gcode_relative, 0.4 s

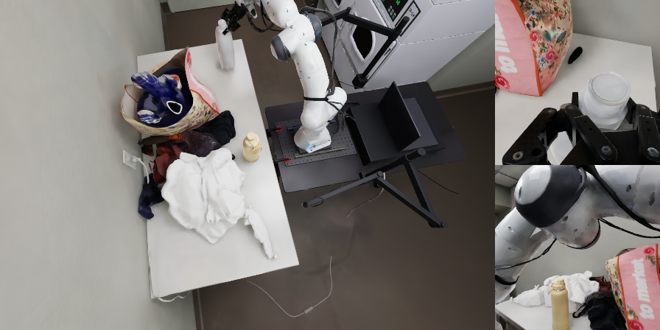R 386 -646 264, 82 27 -50, 31 -95 0, 56. Camera 465 471 1196, -6 -29 -95, -98 20 0

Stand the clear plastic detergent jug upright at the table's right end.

G91 G1 X0.0 Y-0.1 Z0.1 A0.1 B-0.2 C-0.1 S74.7
